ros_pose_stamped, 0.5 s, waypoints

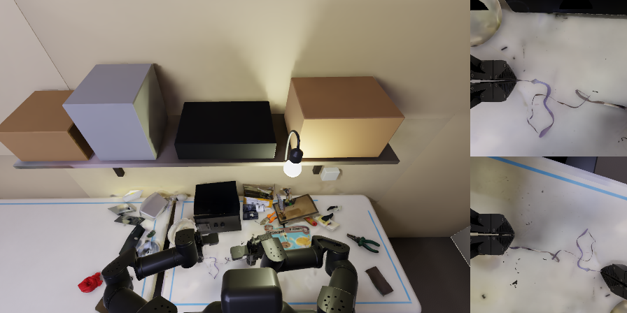R 309 -43 64, -2 14 -99, 97 23 1, 1. L 350 209 14, 1 0 -100, -99 -14 -1, 1. Camera -59 29 1256, 67 -2 -75, -4 -100 -1
right_pose: {position: {x: 0.3086, y: -0.0428, z: 0.0644}, orientation: {x: -0.621, y: -0.781, z: -0.046, w: 0.051}}
right_gripper: {position: 0.0014}
left_pose: {position: {x: 0.3495, y: 0.2087, z: 0.0137}, orientation: {x: -0.756, y: 0.655, z: -0.004, w: 0.001}}
left_gripper: {position: 0.0014}

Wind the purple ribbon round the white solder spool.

right_pose: {position: {x: 0.3063, y: -0.0543, z: 0.0639}, orientation: {x: -0.620, y: -0.781, z: -0.046, w: 0.051}}
right_gripper: {position: 0.0000}
left_pose: {position: {x: 0.3454, y: 0.2080, z: 0.0198}, orientation: {x: -0.756, y: 0.655, z: -0.006, w: -0.007}}
left_gripper: {position: 0.0000}
